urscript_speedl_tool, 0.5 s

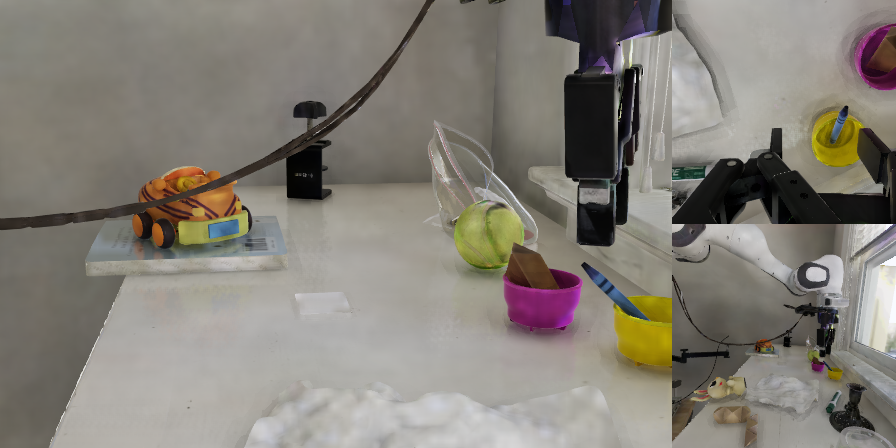R 168 122 519, 4 100 -2, 43 0 90, 59. Camera 220, 0 23 97, 100 0 0

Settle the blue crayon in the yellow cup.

speedl(in_tool([-0.006, 0.024, 0.000, 0.00, -0.01, -0.06]), a=5)
rq_move(87)
